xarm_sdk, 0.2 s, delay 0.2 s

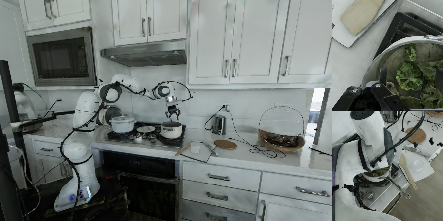R 684 -19 210, 15 -18 -97, -91 36 -21, 58. Camera 55 -817 473, 55 82 -17, 83 -56 0
arm.set_servo_cartesian([683.6, -18.8, 210.1, -167.9, -6.0, -113.2])
arm.set_gripper_position(571)

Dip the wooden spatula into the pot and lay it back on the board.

arm.set_servo_cartesian([629.9, -90.6, 232.3, -169.5, 15.2, -135.9])
